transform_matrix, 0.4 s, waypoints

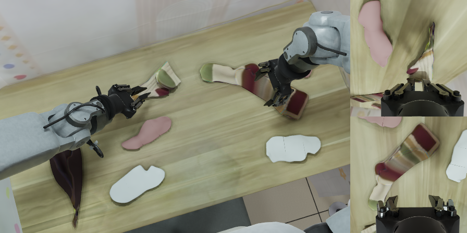R 370 -317 126, -1 24 -97, -100 -3 0, 70. L 472 -33 67, 28 -65 -71, 92 39 0, 17. Camera 143 -17 1210, 21 -6 -98, -28 -96 0
right matrix: 0.026 -1.000 -0.007 0.370 -0.970 -0.027 0.242 -0.317 -0.242 0.001 -0.970 0.126; gripper: 0.070
left matrix: -0.272 0.922 0.276 0.472 0.651 0.387 -0.653 -0.033 -0.709 0.002 -0.705 0.067; gripper: 0.017

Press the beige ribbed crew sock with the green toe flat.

right matrix: 0.027 -1.000 -0.008 0.370 -0.969 -0.028 0.244 -0.316 -0.244 0.001 -0.970 0.127
left matrix: -0.276 0.921 0.276 0.487 0.653 0.391 -0.648 -0.064 -0.705 0.002 -0.709 0.032; gripper: 0.016
